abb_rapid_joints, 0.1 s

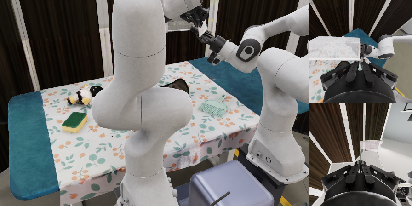R joints 85 -56 -108 -140 93 117 -35, 558 -230 322, 64 63 45, -71 70 3, 7. L joints -24 -11 -19 -131 -35 155 -18, 445 -177 388, 31 -55 -77, -71 -68 20, 6. Camera -557 458 747, 77 -33 -54, -40 -92 0
T_ROB_R: MoveAbsJ [85.2,-56.5,-107.5,-140.3,93.0,116.8,-35.5], vmax, fine, tool0;
T_ROB_R: g_MoveTo 6.6;
T_ROB_L: MoveAbsJ [-23.6,-10.6,-18.7,-130.7,-35.4,154.9,-18.2], vmax, fine, tool0;
T_ROB_L: g_MoveTo 6.5;

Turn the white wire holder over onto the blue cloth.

T_ROB_R: MoveAbsJ [84.9,-56.7,-108.1,-141.4,92.9,116.7,-31.7], vmax, fine, tool0;
T_ROB_R: g_MoveTo 0.1;
T_ROB_L: MoveAbsJ [-21.2,-10.1,-21.0,-128.0,-27.4,149.9,-28.2], vmax, fine, tool0;
T_ROB_L: g_MoveTo 0.0;
